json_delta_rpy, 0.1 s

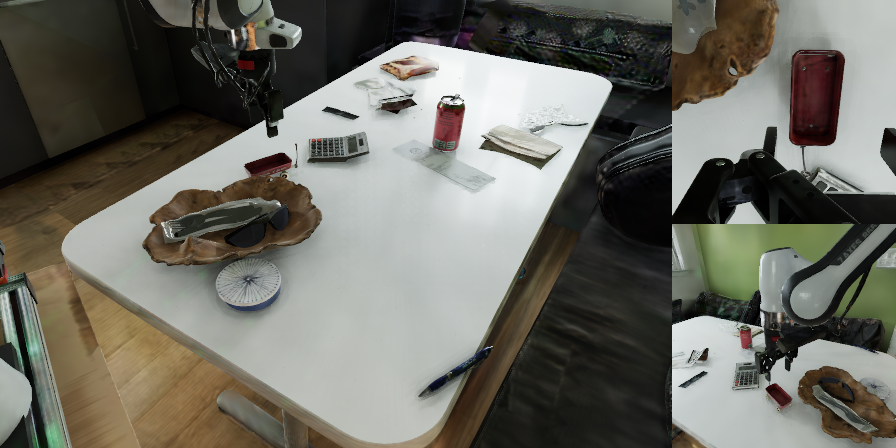R 556 348 128, 3 0 -100, 2 100 0, 75. Camera 176 -471 563, 45 65 -61, 83 -56 0

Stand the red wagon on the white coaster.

{}
